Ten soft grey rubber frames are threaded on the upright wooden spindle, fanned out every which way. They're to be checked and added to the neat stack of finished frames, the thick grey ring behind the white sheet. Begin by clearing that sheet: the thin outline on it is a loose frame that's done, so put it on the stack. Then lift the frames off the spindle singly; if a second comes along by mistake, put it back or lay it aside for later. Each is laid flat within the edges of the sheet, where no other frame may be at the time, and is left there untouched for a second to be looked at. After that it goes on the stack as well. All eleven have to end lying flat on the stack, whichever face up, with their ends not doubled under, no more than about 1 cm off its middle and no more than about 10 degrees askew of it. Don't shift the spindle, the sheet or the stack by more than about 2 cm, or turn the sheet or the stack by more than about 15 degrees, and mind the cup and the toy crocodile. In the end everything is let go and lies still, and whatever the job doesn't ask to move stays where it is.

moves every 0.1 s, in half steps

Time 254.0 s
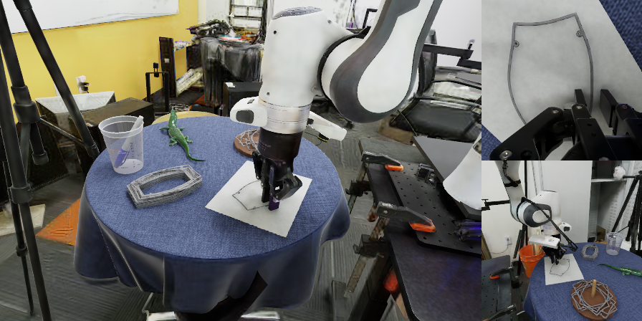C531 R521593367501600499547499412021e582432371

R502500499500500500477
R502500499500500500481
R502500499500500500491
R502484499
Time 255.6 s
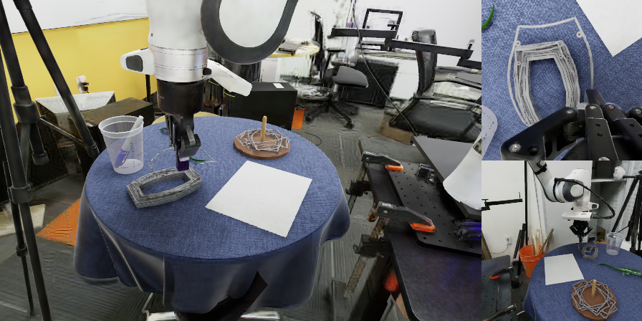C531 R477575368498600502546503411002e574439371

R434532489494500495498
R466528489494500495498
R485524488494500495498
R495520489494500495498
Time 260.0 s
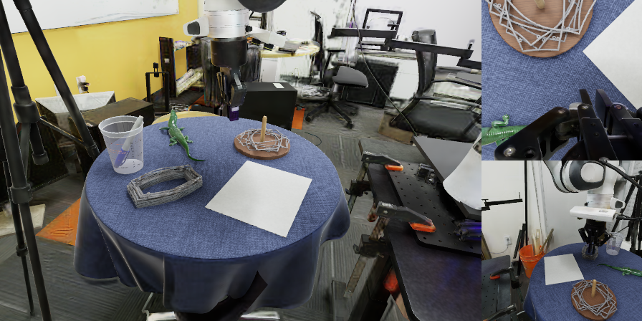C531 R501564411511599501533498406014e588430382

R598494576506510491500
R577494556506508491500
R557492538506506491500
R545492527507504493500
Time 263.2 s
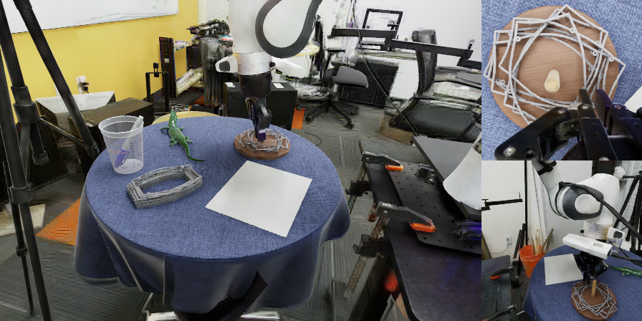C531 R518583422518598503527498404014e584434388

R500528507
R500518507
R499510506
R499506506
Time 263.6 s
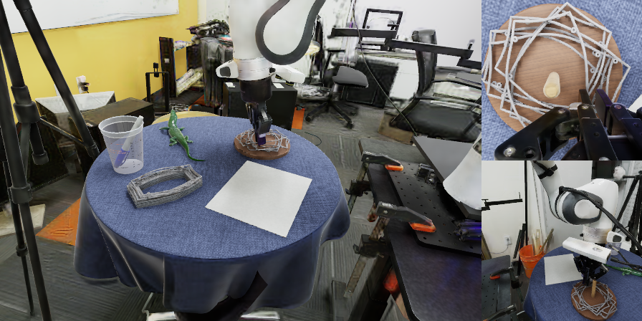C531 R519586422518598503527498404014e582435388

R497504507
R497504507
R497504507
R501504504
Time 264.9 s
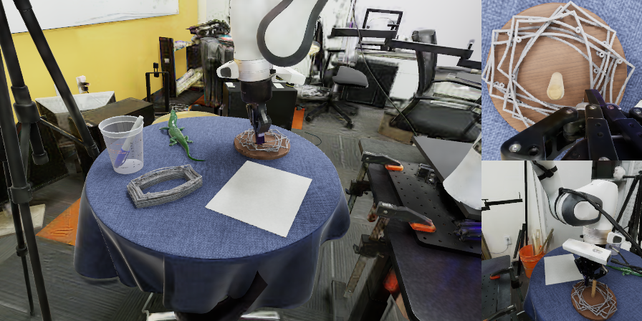C531 R519586423517598504527499404002e582435388

hold
R500486500
R500472500
R500442500499500503498
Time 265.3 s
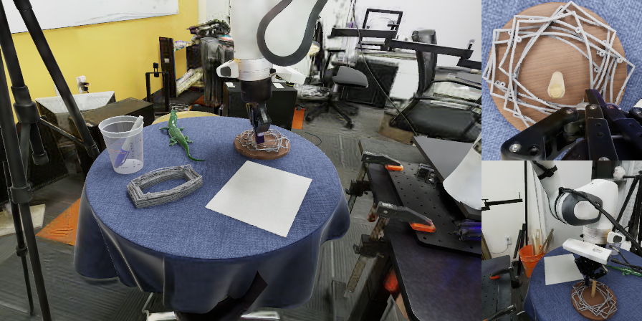C531 R518585423516599504527499404002e583435388

R502414499
R508388497495500511498
R513370494491498518498
R519388489489498522498
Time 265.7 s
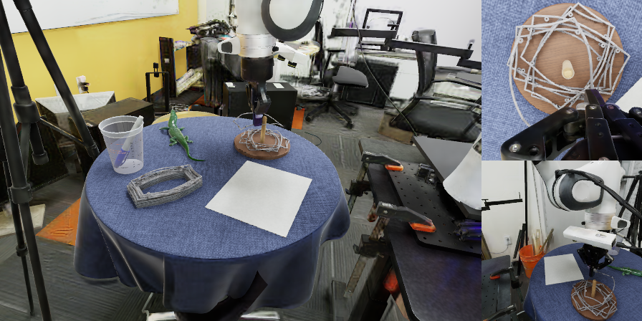C531 R516572425509599505526502404002e591429386

R522412483487498523498
R519448478488498518498
R511476478491496511498
R505492479492496506498
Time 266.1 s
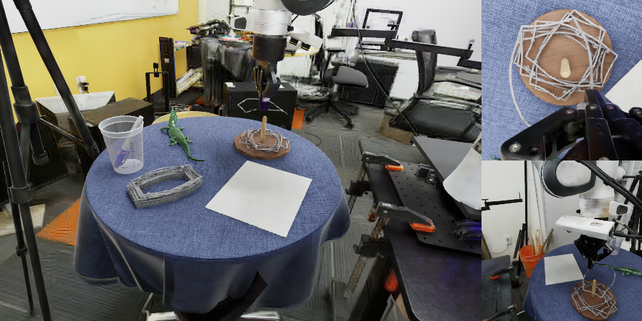C531 R518564425502600502526501403002e600424384

R499498481493496504498
R496498483493498504498
R497496485493498504498
R498496489
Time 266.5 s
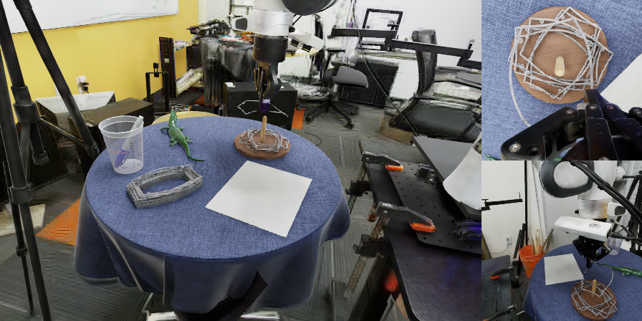C531 R518564423501600500527500404002e601424384

R499494496
R501496497
hold
hold
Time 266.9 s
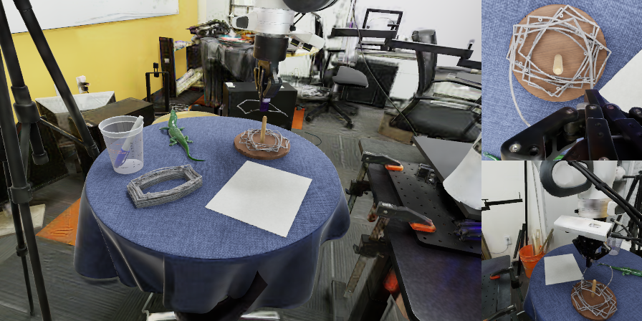C531 R518563423500600499527499404002e601423384

hold
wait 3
R500500478502496499498
R501500458502492499498
R502500407502488499498
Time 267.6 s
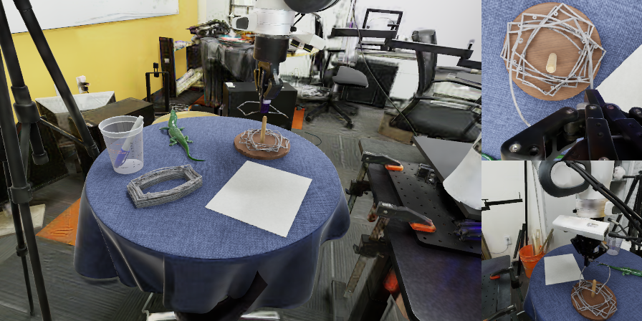C531 R518564419500600498529498404002e602423383

R503498365502484499498
R505508330503482501498
R508518313503482501498
R511550321503482501498
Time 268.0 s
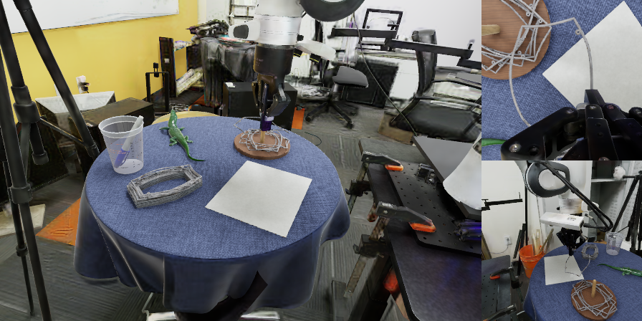C531 R518566394500600497540497408002e603422377

R513580334504482499498
R510606362504484499498
R505628383504486499498
R499622423503490498498
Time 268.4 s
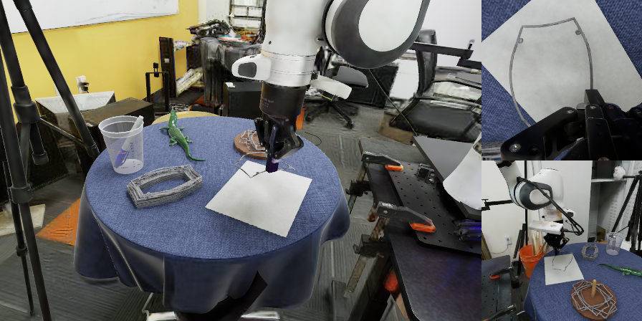C531 R520576373500600498547499412002e598424374

R493612454
R489584483
R482562498
R480538506
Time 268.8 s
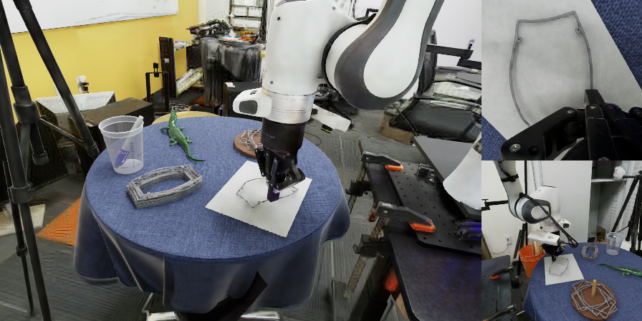C531 R522589366501600497550497413002e586430374

R480524506
R483516504
R483512504
R485512503
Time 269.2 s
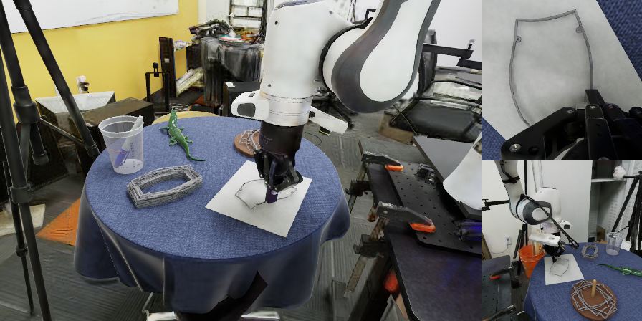C531 R521590367500600497549498413002e585431374

R485514503
R489514502503500501521
R494510502502500499521
R496506501502500499518
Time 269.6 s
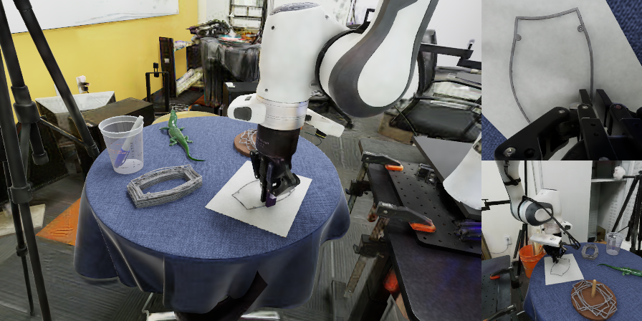C531 R520592367501600499549499413018e583432373

R497502499500500500509
R500478500
R503458501
R509450503
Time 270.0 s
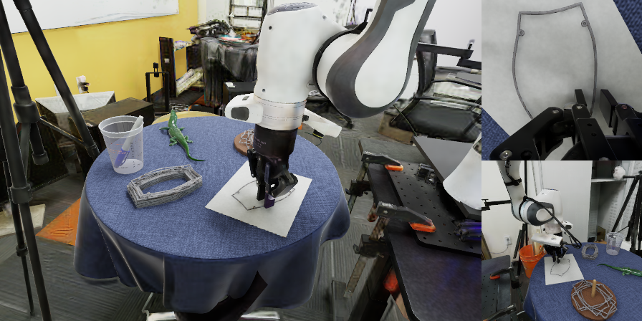C531 R518591367500600499549500413023e583432373

R518444505
R524454503
R528466503
R530476501
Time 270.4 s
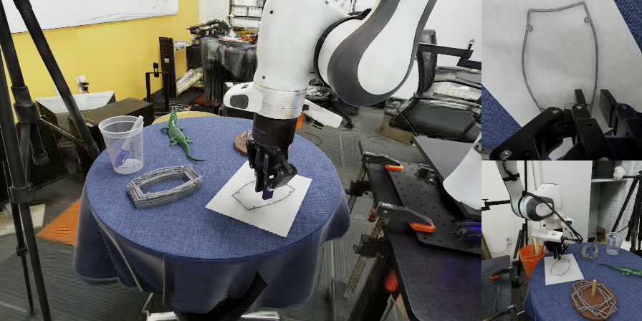C531 R518587368499600500549500413023e587430373

R529482500
R522486500
R514488500
R506492498
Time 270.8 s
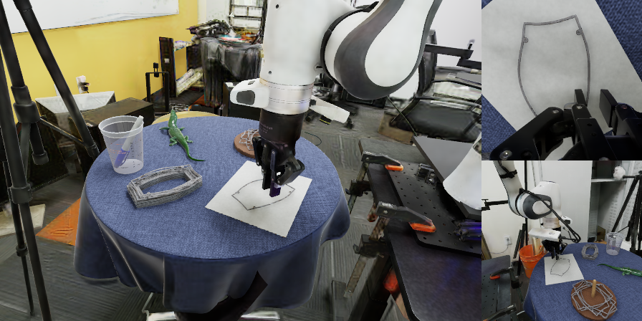C531 R521585368500600499549499413023e589428373

hold
hold
R497504499
R497504499
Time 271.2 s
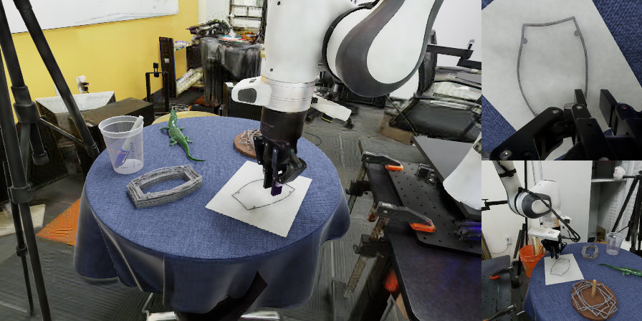C531 R521584368500600499549499413023e590427373

R497504499
R497504499
R497504499
R497504499
R497504499
R497504499
R497518499
R498532497
R496542498
R489546498501502502500
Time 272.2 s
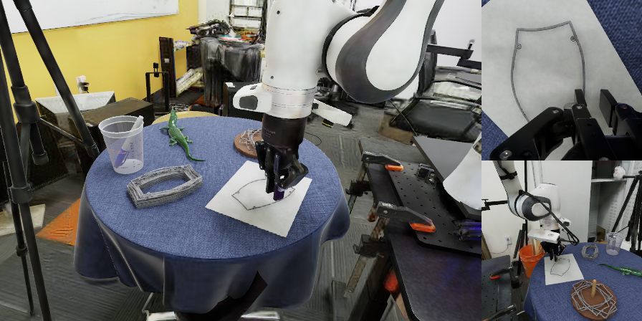C531 R523587367502600498549498413023e588429374

R486542500
R483536500
R483524500
R483514500503502505500
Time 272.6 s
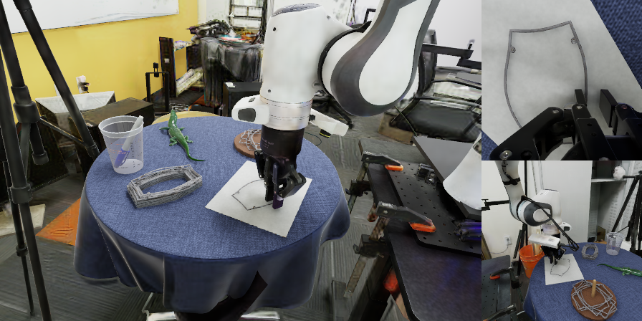C531 R523593367503600498549497413023e584432374

R484508501503502505500
R484504501503502505500
R486502500503502505500
R487502502503502505500
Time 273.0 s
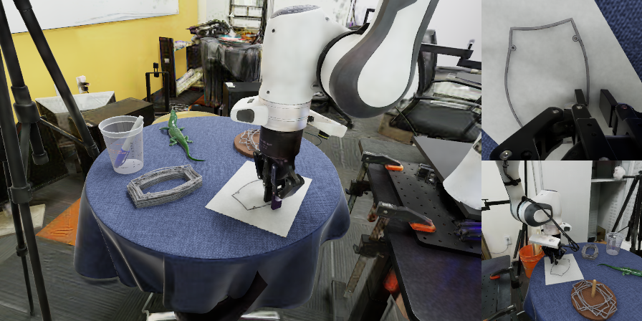C531 R522593367502600498549497413023e583432374

R488502501
R493504500
R496502501
hold
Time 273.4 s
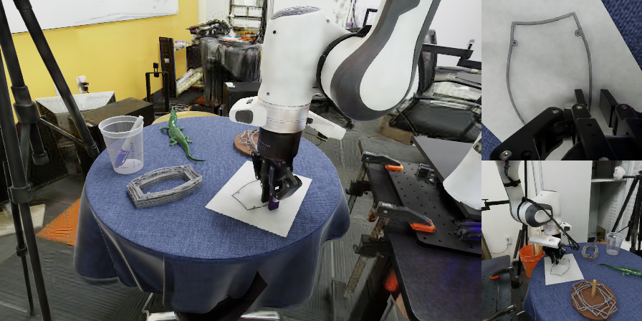C531 R521593367501600499548499412023e582433373

hold
hold
hold
R501500502500498500477
R503500501500498500477
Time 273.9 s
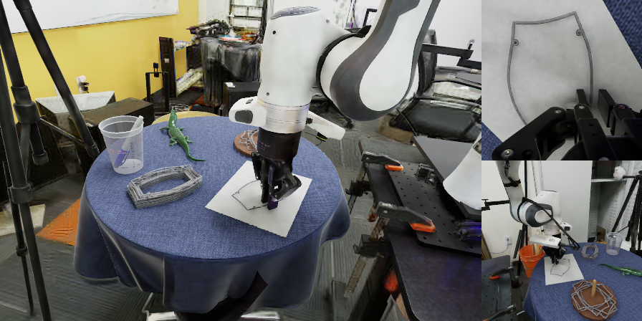C531 R521593367501600499548499412014e582433373

R503500501500500500481
R502500499498500501491
R502484499
R503470501
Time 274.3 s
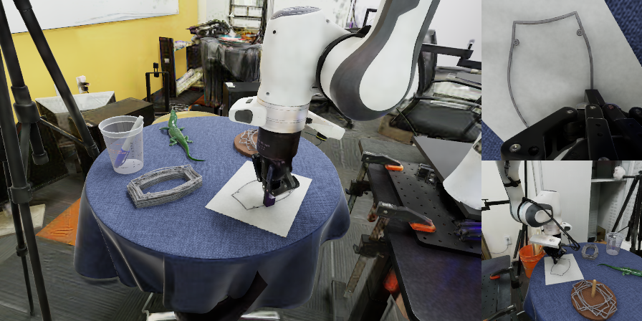C531 R521593367501600499548499413002e583432373

R500432500
R497398499
R457388500499498498498
R415390500
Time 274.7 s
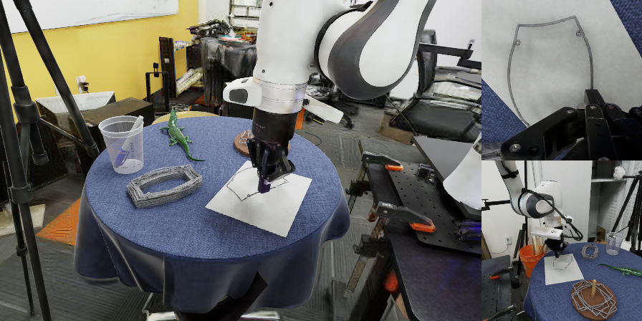C531 R515583368499600500549501413002e588429373

R368422498498496497498
R337458495497494495498
R321490493496494493498
R312512490494494492498
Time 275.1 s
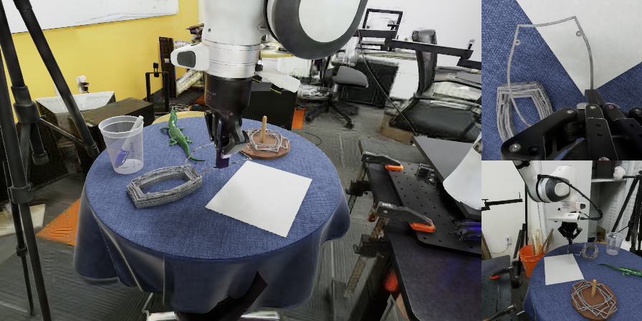C531 R493572369497600502550503413002e585431373

R331528489494494492498
R351532487494494492498
R398536485494494492498
R434532484496496493498
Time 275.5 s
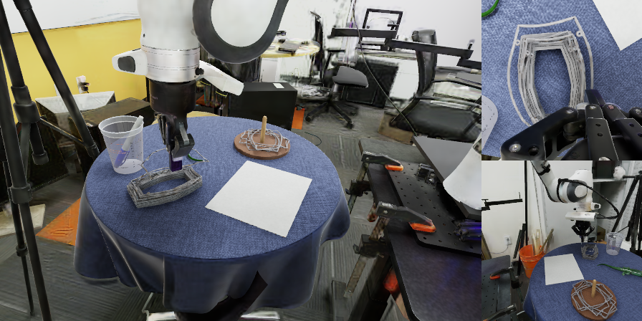C531 R472576369498600501551502414002e572442375

R465530485496496493498
R484524487497496495498
R495520489498496494498
R498518489498496494498
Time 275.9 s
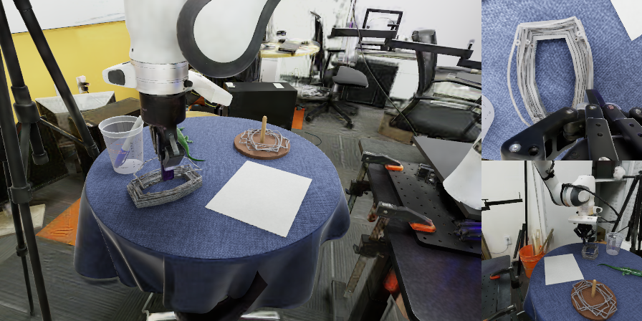C531 R470581368499600500551501414002e568447375

R499516491498496497498
R497516492498496497498
R498518494
R496518493
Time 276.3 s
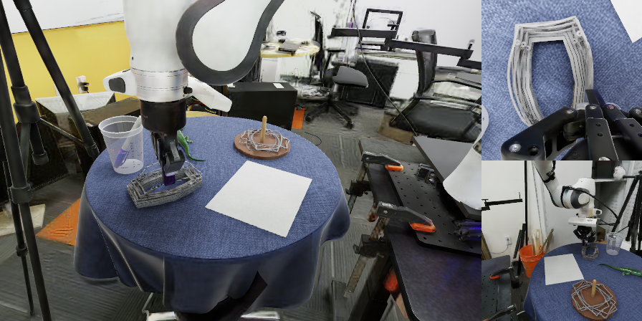C531 R470584368500600500551500414002e566448375

R494518495
R492516496
R492510496
R492506496
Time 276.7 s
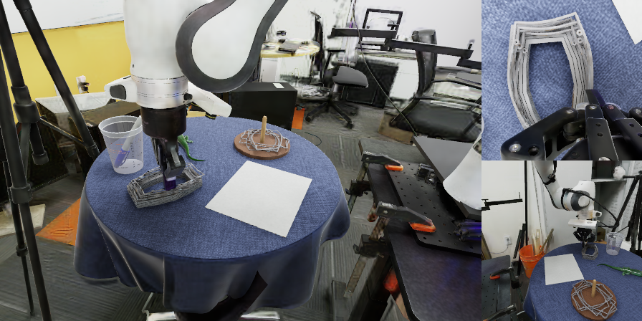C531 R470586367501600499551499414002e565450375

R492502496
R492500496
R492498496
R492498496
R495500496
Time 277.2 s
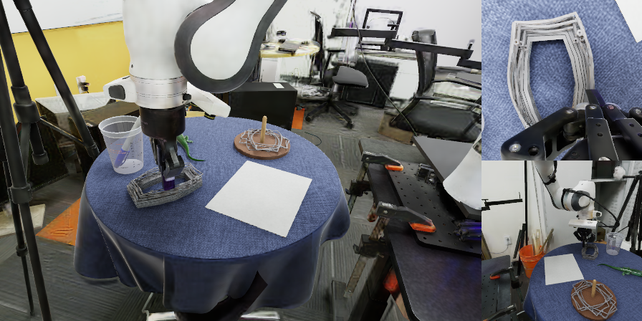C531 R470586367500600499551499414002e565450375

R498500497
hold
hold
hold
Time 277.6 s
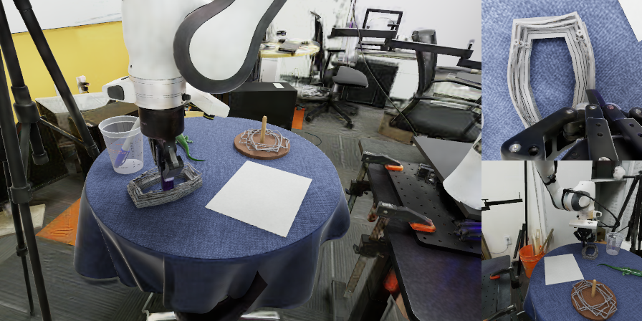C531 R469586367500600499552499415002e565450375

hold
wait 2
R501500497499500498514
R502500499499500498512
R501500497499500498510
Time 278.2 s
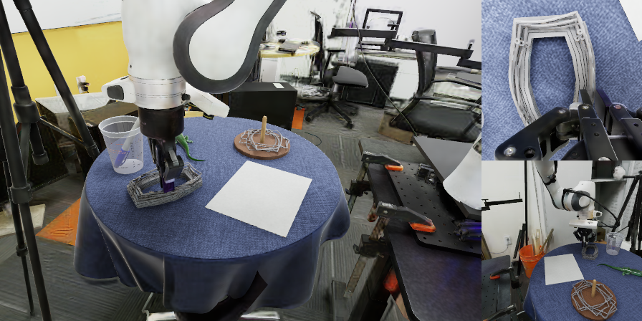C531 R469586367500600499552499415014e565450375

hold
R503484498
R502470499
R518440512500498500500
